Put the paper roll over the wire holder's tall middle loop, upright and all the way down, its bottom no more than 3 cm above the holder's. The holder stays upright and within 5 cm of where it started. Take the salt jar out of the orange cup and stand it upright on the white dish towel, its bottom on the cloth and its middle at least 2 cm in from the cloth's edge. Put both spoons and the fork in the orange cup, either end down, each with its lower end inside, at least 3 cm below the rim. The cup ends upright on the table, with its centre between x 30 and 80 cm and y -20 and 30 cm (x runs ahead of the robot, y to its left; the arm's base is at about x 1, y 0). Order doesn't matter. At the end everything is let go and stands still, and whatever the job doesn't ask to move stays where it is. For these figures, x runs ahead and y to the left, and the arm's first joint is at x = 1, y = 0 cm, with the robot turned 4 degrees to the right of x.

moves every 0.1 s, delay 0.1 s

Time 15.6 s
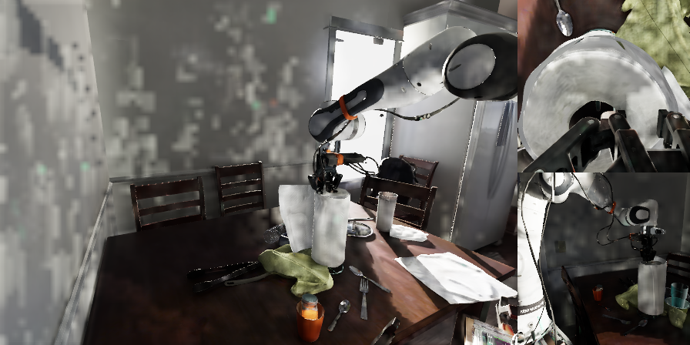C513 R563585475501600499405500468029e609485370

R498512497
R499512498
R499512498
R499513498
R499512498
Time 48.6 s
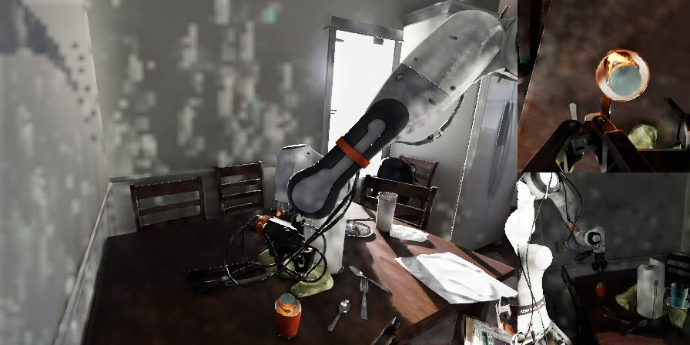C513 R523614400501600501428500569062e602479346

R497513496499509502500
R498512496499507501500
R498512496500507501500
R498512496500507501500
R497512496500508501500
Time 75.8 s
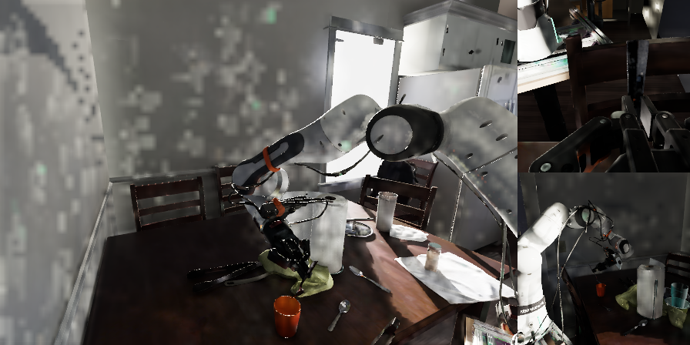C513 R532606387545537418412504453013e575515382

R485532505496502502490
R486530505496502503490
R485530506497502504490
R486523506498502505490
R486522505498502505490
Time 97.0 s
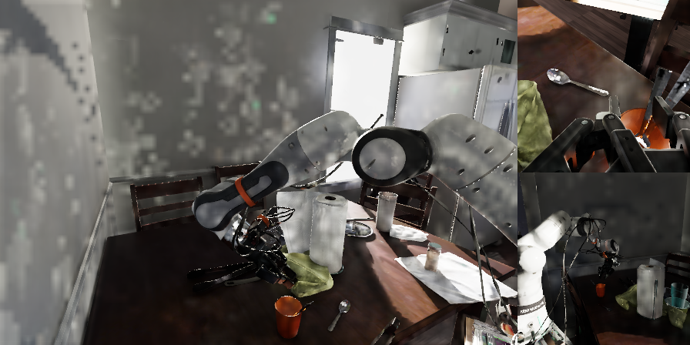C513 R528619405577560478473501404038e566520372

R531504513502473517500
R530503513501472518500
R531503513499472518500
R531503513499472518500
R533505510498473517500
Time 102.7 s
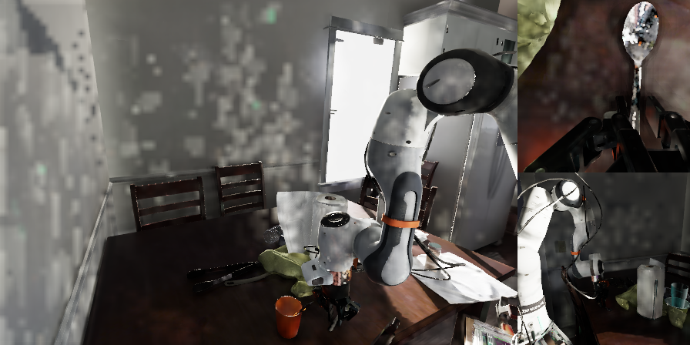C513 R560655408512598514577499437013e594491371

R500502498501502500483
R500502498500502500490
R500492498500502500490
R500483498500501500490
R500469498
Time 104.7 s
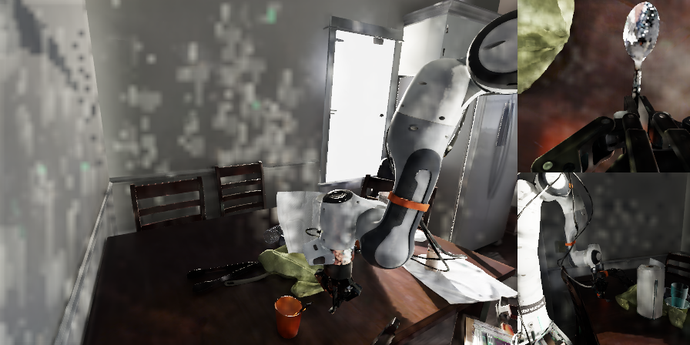C513 R560640407513598515576500436009e604482360

R499503501
R499503501
R499503501
R499503501
R499503501
R499502501
R499502501
R489496500496497503490
R478488500493495505490
R462478500489490509490
R452468501486487512490
R448461501484484512490
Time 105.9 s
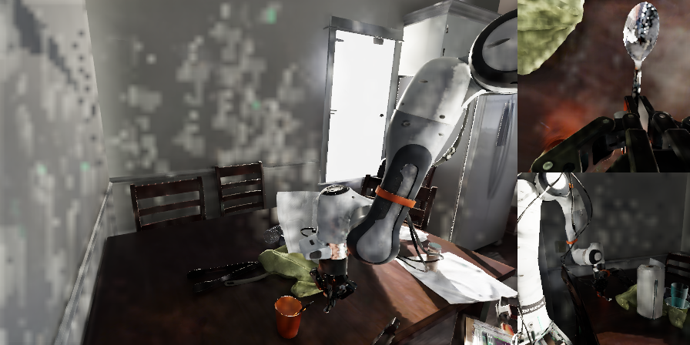C513 R552637406504600504580499441009e605482360

R448458500483483512490
R452460500482483511490
R456464499481483511490
R467471498480484511490
R475476497478486511490
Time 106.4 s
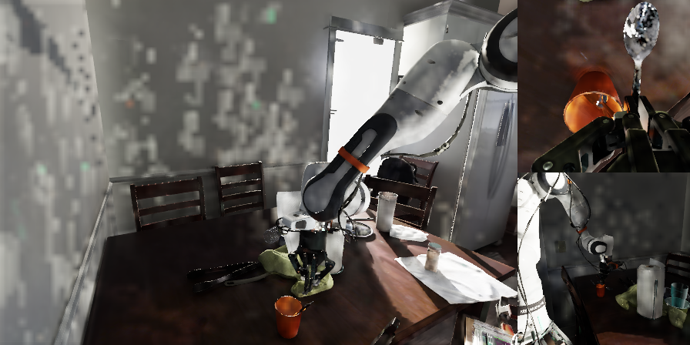C513 R535623404492598479591499458009e607481360

R480481495477487510490
R482483495476487510490
R482484494475488509490
R481483494474488509490
R481482494474488508490
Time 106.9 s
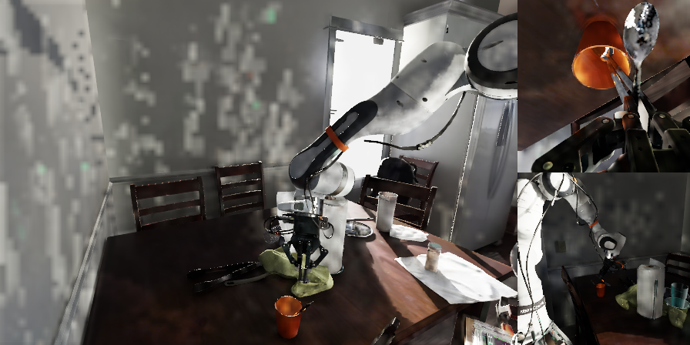C513 R531615400488584447597498476009e607486370

R481482495474488507490
R481482495473489506490
R482482496473489506490
R482482496473489505490
R483482497473489504490
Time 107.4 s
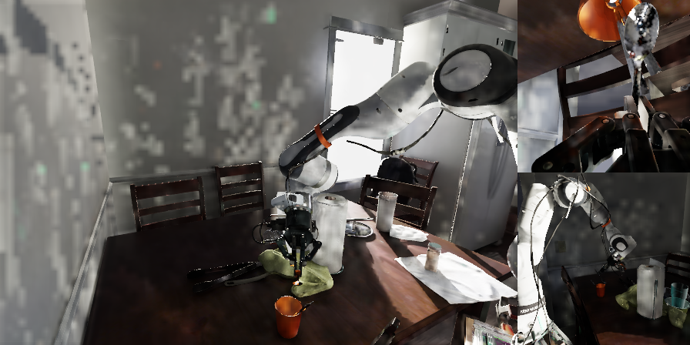C513 R527607396493562422600499491009e605496384

R484486497473489502490
R485491498474489501490
R487507500479491500490
R489521502484492499490
R493532504491494499490
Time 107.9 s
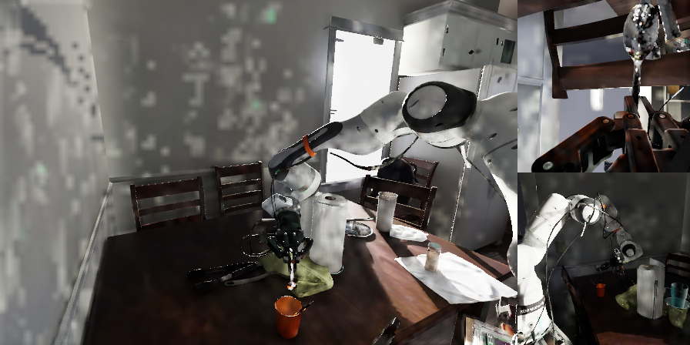C513 R523606393500538407600502500009e601511397

R497537505496495498490
R499537507499496498490
R501535509501496498490e492531513
R501527509502497498490e494523509
R500526509502497498490
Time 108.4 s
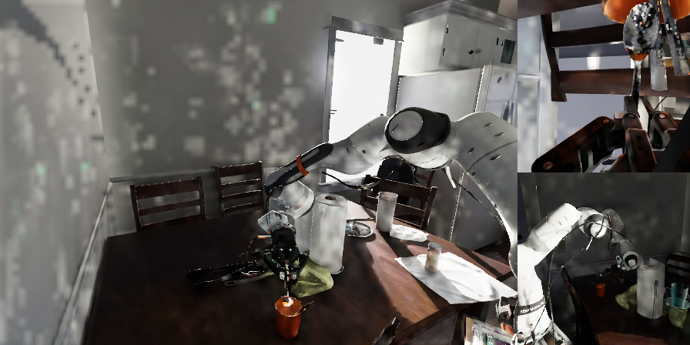C513 R522617394502533406600501502009e599522403

R499524507503498498490
R499523507503498498490
R499522505503497498490
R500521505503497498490
R500520505504497498490
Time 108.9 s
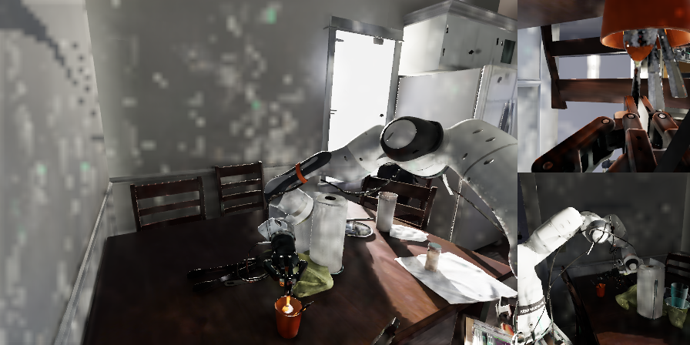C513 R522622394501533405600501502009e598526405

R500520504504497498490
R500519504504497498490
R501519504504497498490
R501518505504497498490
R502515505504498498490
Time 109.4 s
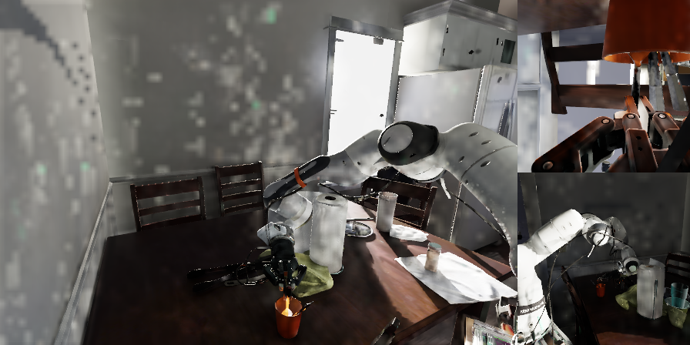C513 R522625394501533406600501502009e597528405

R502513505504498498490
R502511505504497498490
R502510505504497498490
R503510505503497498490
R502509504503498498490
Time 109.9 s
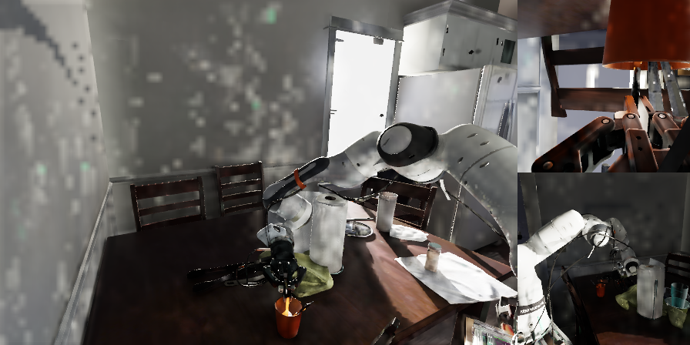C513 R522626395502534406600501503009e597529405

R501507502
R500504501
hold
hold
hold
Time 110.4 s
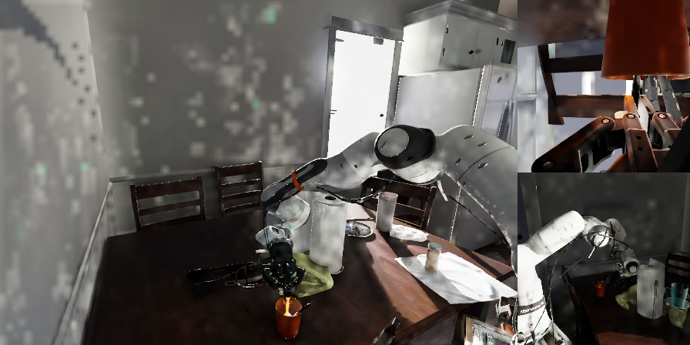C513 R522628395504536407600500505009e596530405

hold
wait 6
R501498500499500500522
R501497500499500500522
R501497500499500500522
R501497500499500500514
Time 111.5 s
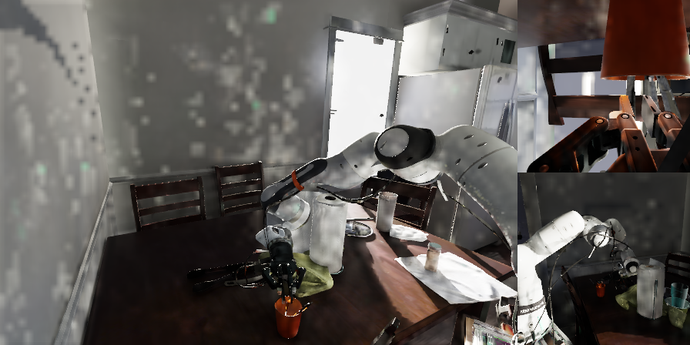C513 R522628395504536407600500504026e596530405

R500486502499500500505
R500475503
R500456505
R500439505
R500429503500501500540
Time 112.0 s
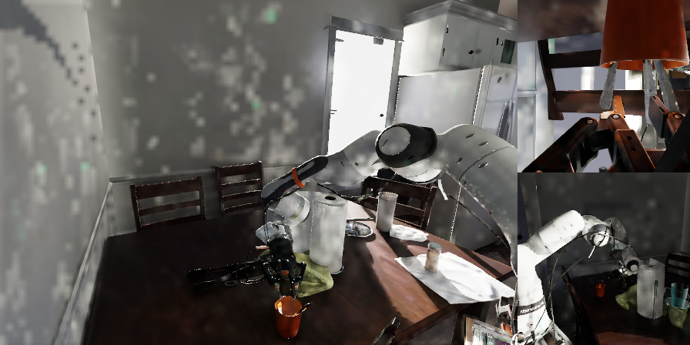C513 R522622397505535407600500505031e597527404

R500426501500501500540
R501438497500501500540
R503451494500501499540
R504470491499501499537
R504483489498501499529
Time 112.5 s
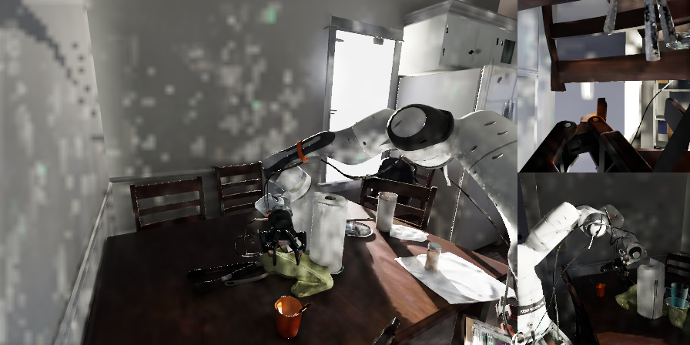C513 R521601400505538407600501505068e599518401

R504491489497501499520
R503493490497501499512
R502493491497501499500
R502493493
R502494496
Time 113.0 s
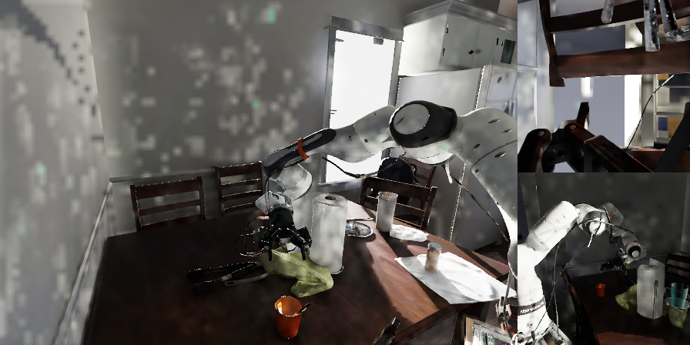C513 R522600398505535406600500505088e600517400

R501495498
R501497499
hold
hold
hold
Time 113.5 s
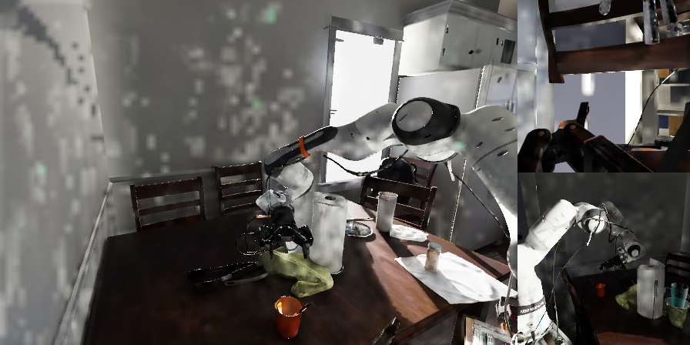C513 R522599397505535407600499505088e600515400

R499502501
R499502501
R499501501
R499501501
R499501501
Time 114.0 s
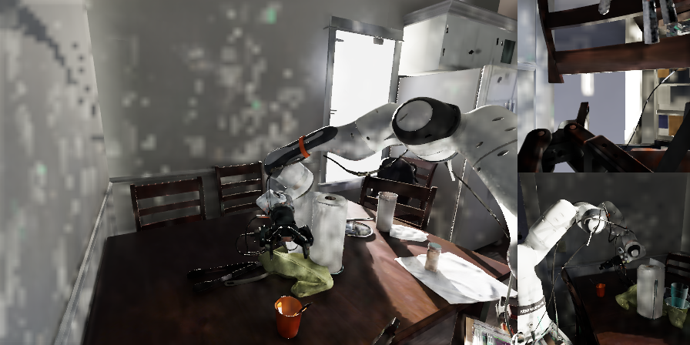C513 R522599397505535407600499505088e600515400

R499501501
R499501501
R499501501
R499501501
R499501501
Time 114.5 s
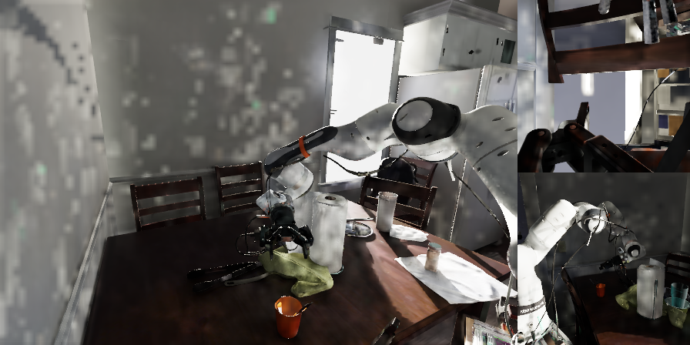C513 R522599397505535407600499505088e600515400

R499501501
R499501501
R499501501
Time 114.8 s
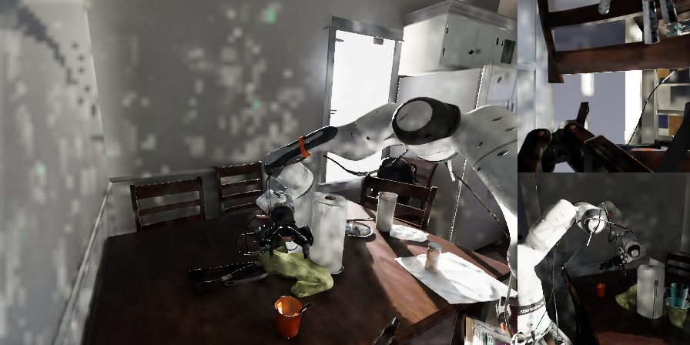C513 R522599397505535407600499505088e600515400

R499501501
R499501501
R499501501
R499501501
done
